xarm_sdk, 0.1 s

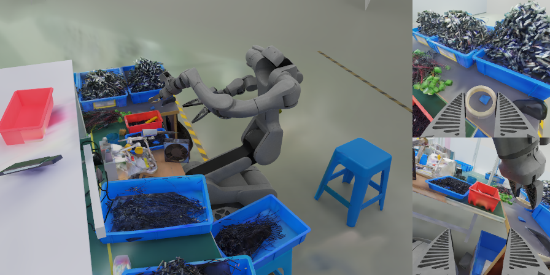R 357 -266 33, 92 -2 -38, 11 -94 32, 119. L 520 -399 95, 42 -66 -62, -84 -54 0, 67. Camera 886 1480 1111, -28 -77 -56, -94 34 0
right.set_servo_cartesian([357.2, -265.6, 32.7, 140.2, -60.2, 42.4])
right.set_gripper_position(840)
left.set_servo_cartesian([520.0, -398.7, 95.3, 179.9, -51.7, -57.5])
left.set_gripper_position(478)

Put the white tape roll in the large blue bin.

left.set_servo_cartesian([519.7, -384.2, 100.3, 180.6, -51.0, -58.0])
left.set_gripper_position(436)
